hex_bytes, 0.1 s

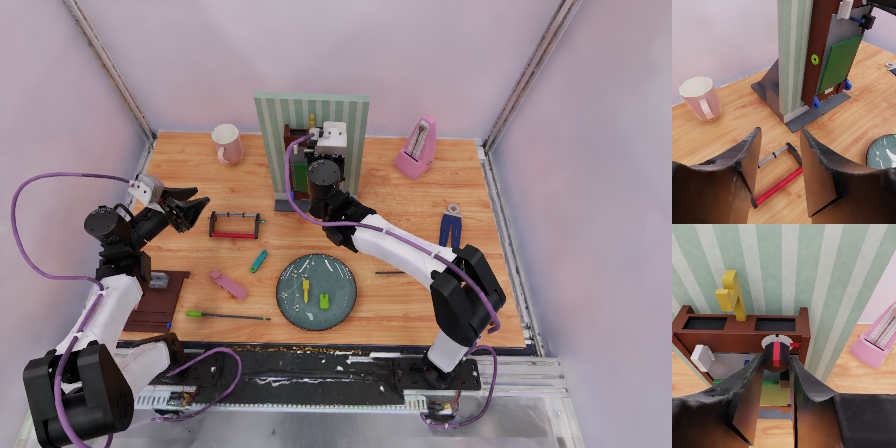R -7 613 555, 2 1 100, 100 1 -2, 22. L -295 663 458, 61 -3 79, 79 0 -61, 36. Camera 917, 2 86 50, 100 -2 0

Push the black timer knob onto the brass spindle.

800800811800800800FFF800800800800800800949
